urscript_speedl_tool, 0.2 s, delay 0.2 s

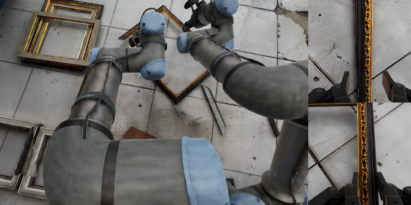R 186 786 617, -33 87 37, 75 0 67, 29. L 15 767 369, -1 100 0, 74 0 67, 50. Camera 830, 4 97 26, 100 -4 0

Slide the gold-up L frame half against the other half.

speedl(in_tool([0.000, 0.000, 0.000, 0.00, 0.00, 0.00]), a=5) # right
rq_move(255) # right
speedl(in_tool([-0.002, -0.001, 0.058, 0.00, 0.00, 0.00]), a=5) # left
rq_move(110) # left
